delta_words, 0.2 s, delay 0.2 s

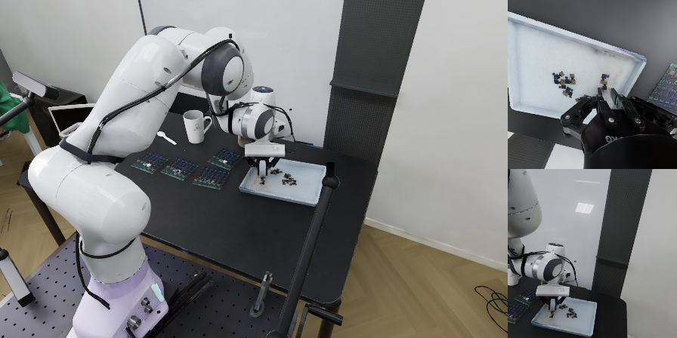R 22 825 999, 0 100 2, -100 0 3, 26. Camera 862, -1 63 78, 100 1 0

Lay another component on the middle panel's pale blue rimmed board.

R right 1 down 6 tipnear 1 tipleft 1 open 1
